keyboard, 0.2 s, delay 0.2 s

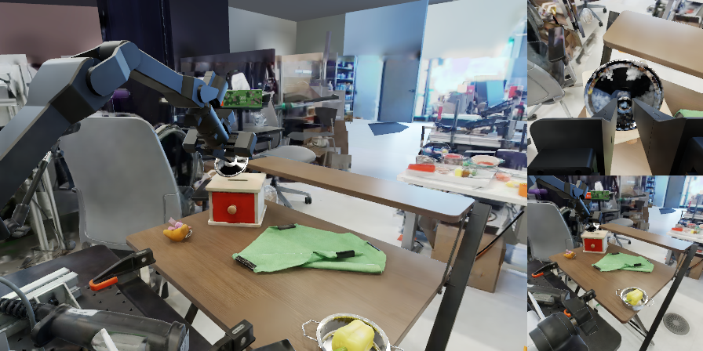R -94 185 809, 25 71 66, 94 0 -35, 14. Camera 368, 0 28 96, 100 0 0

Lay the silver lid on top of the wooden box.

> f1 x14
